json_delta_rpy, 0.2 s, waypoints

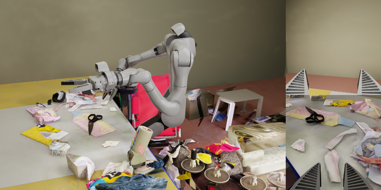R 206 -311 38, 40 66 -64, 85 -52 -1, 54. L 341 483 398, 90 43 0, 43 -90 0, 119. Base. Camera 89 1746 810, -7 -94 -34, -100 8 0

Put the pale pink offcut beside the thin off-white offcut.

{"right": {"position": {"x": 3.0, "y": 0.6, "z": 2.7}}, "left": {"position": {"x": -0.4, "y": 0.0, "z": 0.2}, "rotation": {"roll": 0.0, "pitch": 0.2, "yaw": 0.0}}, "base": {"forward": -0.7, "left": -0.6, "turn_left": 0.0}}
